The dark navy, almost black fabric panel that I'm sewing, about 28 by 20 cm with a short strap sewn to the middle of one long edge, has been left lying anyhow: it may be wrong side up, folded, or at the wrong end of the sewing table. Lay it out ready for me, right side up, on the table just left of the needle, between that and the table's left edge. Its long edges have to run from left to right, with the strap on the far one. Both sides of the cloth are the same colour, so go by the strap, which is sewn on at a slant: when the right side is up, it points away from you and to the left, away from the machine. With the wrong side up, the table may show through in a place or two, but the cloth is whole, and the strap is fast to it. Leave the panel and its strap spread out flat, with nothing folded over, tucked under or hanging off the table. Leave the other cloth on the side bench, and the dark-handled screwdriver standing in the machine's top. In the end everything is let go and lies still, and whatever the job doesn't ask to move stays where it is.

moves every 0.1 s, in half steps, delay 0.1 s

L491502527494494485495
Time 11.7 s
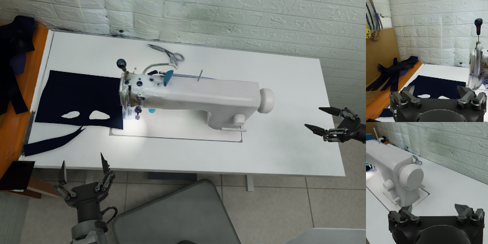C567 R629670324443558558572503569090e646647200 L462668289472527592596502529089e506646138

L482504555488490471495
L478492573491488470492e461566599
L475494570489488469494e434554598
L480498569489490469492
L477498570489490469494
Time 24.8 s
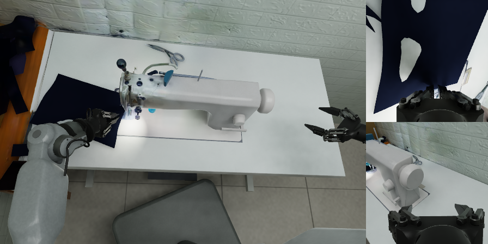C567 R629670324443558558572503569090e646647200 L476717336543570557493439579011e453646207

L507504485
L503504490
L502504494
L502504494
L503504497
L503504497
L501504496
L501504496
L501502496
L501502498
L501504498
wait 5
L496506492
L489508488495500503500
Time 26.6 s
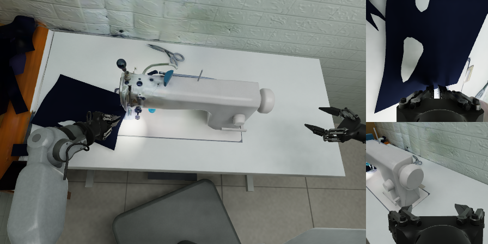C567 R629670324443558558572503569090e646647200 L477717334544569557494439579011e452645205

L480510477491498510500
L474510470491498516500
L474508470493498516500
L483508480495498509500
L485508482495498509500
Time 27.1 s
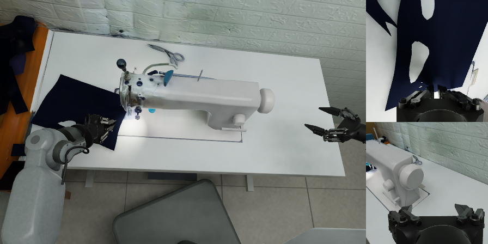C567 R629670324443558558572503569090e646647200 L473717330538575554498442582011e451644202

L483508482495498509500
L483508482495498509500
L484508484495498509500e503504490
L484508484495498509500e503504490
L482508484495496509500
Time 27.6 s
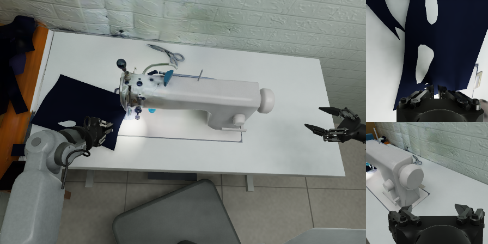C567 R629670324443558558572503569090e646647200 L471717327532579552501444583011e450644199

L484508484496496507500
L487508489496498505500
L490508492
L489508494
L491508495
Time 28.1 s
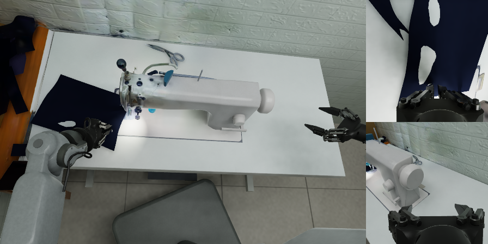C567 R629670324443558558572503569090e646647200 L470717326530580552502445584011e450644200

L491508495
L489508494
L489508494
L491508495
L491508495
L489508494
L489508494
L491508495
L491508495
L493482502491500503500
L497456510484504503500
L498458546481506506509
L500462584484506510509
L500472578489504509506
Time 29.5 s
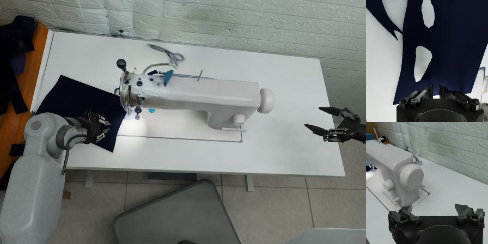C567 R629670324443558558572503569090e646647200 L470714330527589536508460591018e451641212

L495478572486504510508e525476605
L494482578482506511507
L502474577489506507505
L493484565489504509507
L493494554487502508506
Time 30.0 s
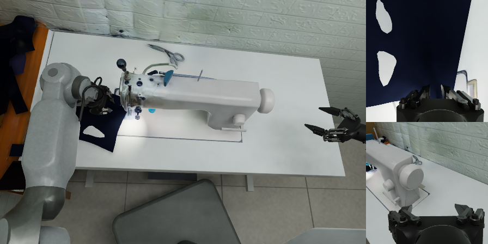C567 R629670324443558558572503569090e646647200 L469713345519596519517478596028e459633240

L502486558490502505500
L497488547492502506500
L497496535496500505500e521452553
L504500527499500502500e513462538
L499502521
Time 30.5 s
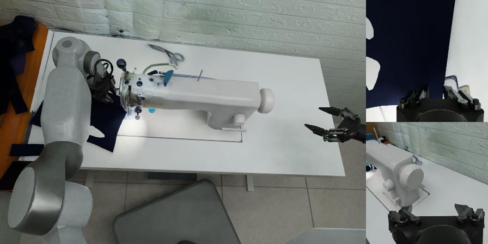C567 R629670324443558558572503569090e646647200 L469715351515598511520486597030e466624255

L506498525500500500500
L508496526
L506494525502500501500
L503496522
L504492520
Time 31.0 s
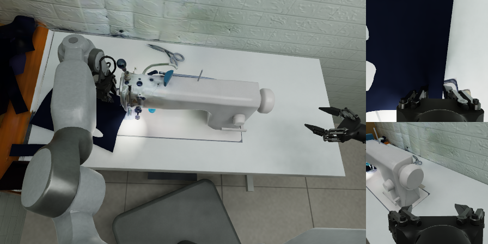C567 R629670324443558558572503569090e646647200 L470717353514599509521488597031e471620260

L503492516e510482516
L503490516e506484513
L502490513e509488511
L504490514e508492509
L504490514e510490509
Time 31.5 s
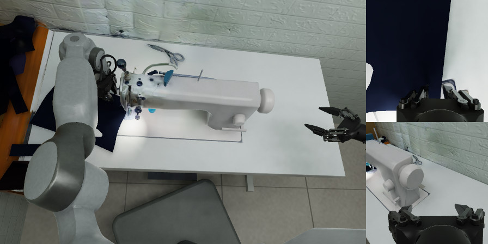C567 R629670324443558558572503569090e646647200 L470717354514599509521488597031e472618262

L504490512e508490509
L506492508e508492509
L503494505e508492509
L501496503e510494509
L497500501e510494509
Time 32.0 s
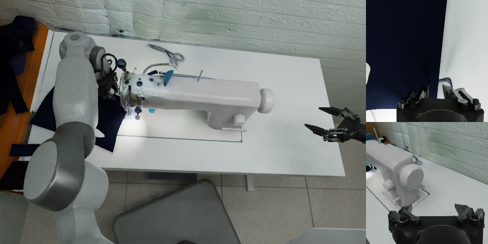C567 R629670324443558558572503569090e646647200 L471716355514598511521487597031e472618262

Le510492509
Le508494507
Le508494507
Le508494507
Le508494507
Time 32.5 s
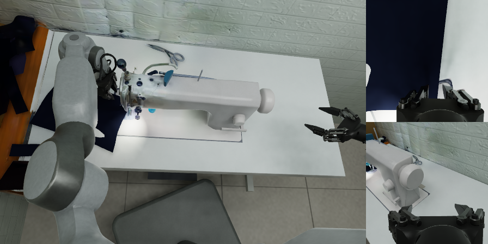C567 R629670324443558558572503569090e646647200 L471716355514598510521487597031e473617263

Le508494507
Le508494507
L500504500497500501500e515490513
L500508500e524486518
L498512499
L495514496
L494510494e524486516
L494508494e519488513
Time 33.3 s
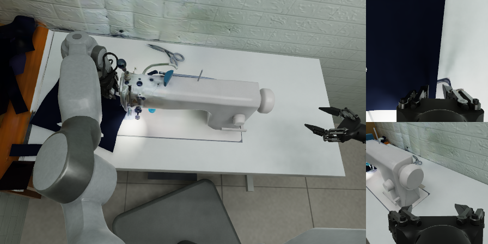C567 R629670324443558558572503569090e646647200 L471717356514599510521487597031e475616265

L496508494e521490513
L494508494e521490513
L496508492e519490513
L496508492e517490512
L496508492e519490513
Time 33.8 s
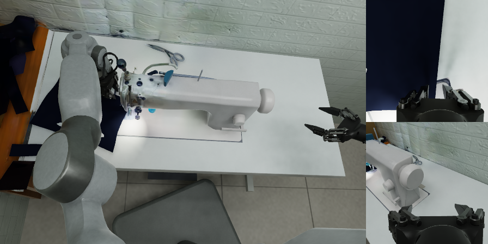C567 R629670324443558558572503569090e646647200 L471717356514598510521487597031e476616265

L496508492e521490513
L496508492e521490513
L496508492e521490513
L496508492e521490513
L496506494e521490513
L496506492e521490513
L496506492e519490513
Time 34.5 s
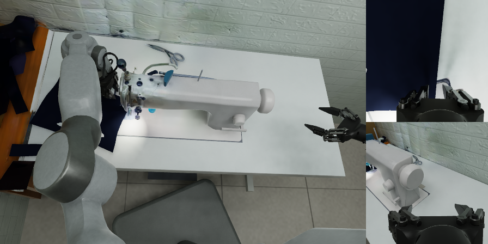C567 R629670324443558558572503569090e646647200 L471717356514599510521487597031e476615265

L497510495496500499487e522488516
L496512492496500501487e526488517
L496512494497498501473
L499508496498498499479
L499506496498498499490
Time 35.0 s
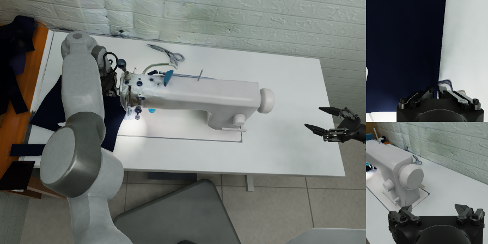C567 R629670324443558558572503569090e646647200 L471718356514599509521488597008e478614267

L499506497498498499493
L499506497498500499493
L499506496498500499493
L499504496
L499504497
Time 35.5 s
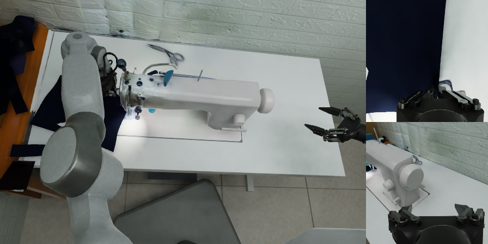C567 R629670324443558558572503569090e646647200 L471718356514599509521488597008e478614267

L499506497
L499506496
L499504496
L499504497
L499506497
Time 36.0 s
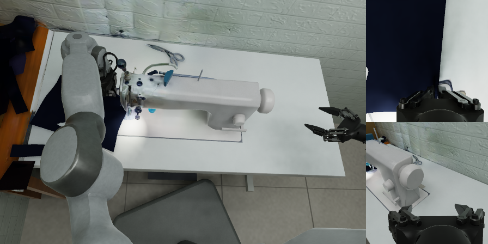C567 R629670324443558558572503569090e646647200 L471718356514599509521488597008e478614267

L499506496
L499504496
L499504497
L499506497
L499506496
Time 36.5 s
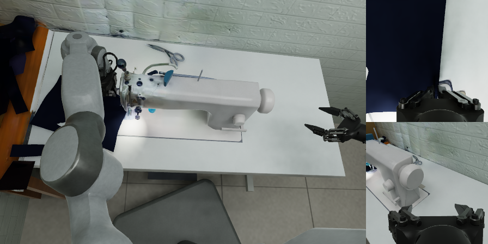C567 R629670324443558558572503569090e646647200 L471718356514599509521488597008e476615265

L499504496
L481464487505492497493
L465422478512482496493
L457394477518480495493e358550374
L473380487523482495493e399536389
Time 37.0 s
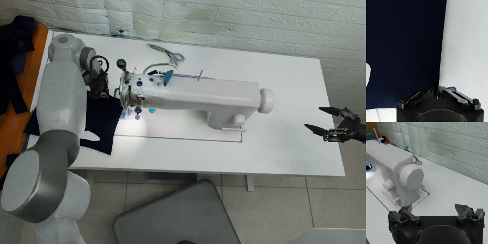C567 R629670324443558558572503569090e646647200 L461706350513598517507482598008e459620251

L482388498526484492493
L476402496523484493493
L468406496523484493493
L468406500525484494493
L465408505528486492493e481522441
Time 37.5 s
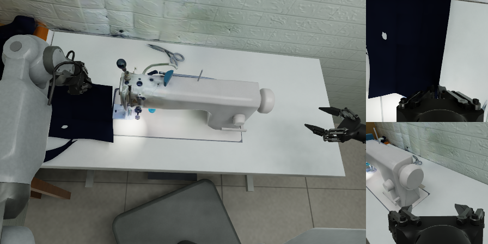C567 R629670324443558558572503569090e646647200 L453685349514592536491465593008e444624232

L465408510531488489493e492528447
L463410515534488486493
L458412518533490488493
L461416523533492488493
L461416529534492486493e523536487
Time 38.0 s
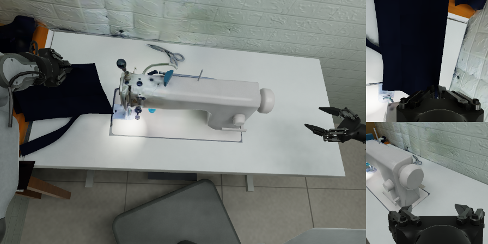C567 R629670324443558558572503569090e646647200 L442661354519574565476439576007e442629220

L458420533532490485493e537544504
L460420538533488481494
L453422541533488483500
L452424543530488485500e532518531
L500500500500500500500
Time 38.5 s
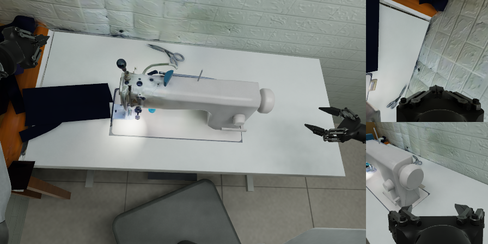C567 R629670324443558558572503569090e646647200 L432644363520552583463426556000e446634220

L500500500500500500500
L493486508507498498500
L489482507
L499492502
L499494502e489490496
